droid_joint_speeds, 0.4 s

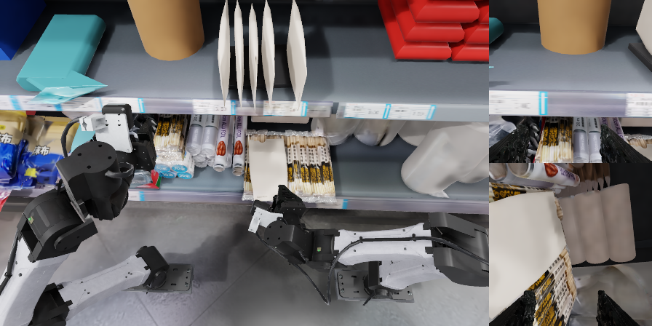R joints 81 79 35 7 64 -40, 203 -36 166, 95 19 -26, 30 -23 93, 42. L joints -45 44 82 -53 -44 -11, 207 271 453, 98 0 -18, 0 -100 0, 50. Camera -148 39 915, 51 3 -86, 4 -100 -1

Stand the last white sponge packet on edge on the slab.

[0.10, 0.21, 0.00, 0.19, 0.03, -0.22, 0.64, 0.03, 0.00, 0.01, 0.00, 0.03, 0.01, 0.47]
